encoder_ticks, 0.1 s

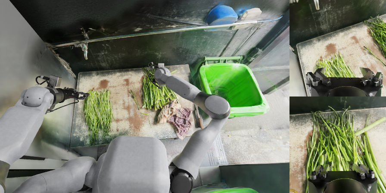R joints -135 -59 92 82 155 -36 49, 636 -127 102, 34 3 -94, 8 -100 0, 36. L joints 47 66 -10 -119 -133 33 24, 412 326 337, 52 -16 -84, -26 -97 3, 88. Camera 54 -50 1112, 41 1 -91, 6 -100 1
516,1375,3092,2977,3815,1634,2606,36,2584,2802,1933,697,536,2424,2315,88

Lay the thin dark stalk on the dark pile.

518,1361,3086,2986,3815,1642,2599,36,2584,2802,1933,697,536,2424,2315,88
